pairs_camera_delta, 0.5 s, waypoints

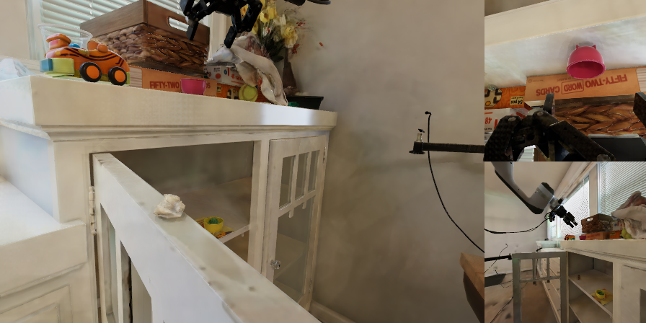R -67 -242 523, -45 56 70, -81 8 -58, 81. Camera -31, 6 -98 -18

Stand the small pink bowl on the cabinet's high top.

done
